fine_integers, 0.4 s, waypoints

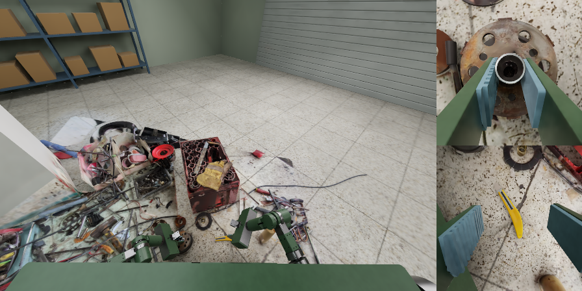R 391 -80 193, 18 38 -91, 91 -42 0, 60. L 379 199 69, 25 -40 -88, -84 -54 0, 21. Base. Camera 139 -1 1007, 73 0 -68, 0 -100 1
39150,-7997,19274,-24070,-15432,-5306,5965,37861,19868,6888,24885,-13674,6137,2101,0,0,0

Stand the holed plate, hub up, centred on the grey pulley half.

39103,-7949,19390,-24076,-15377,-5340,5984,37459,20467,4688,24920,-13672,5956,0,0,3,-8
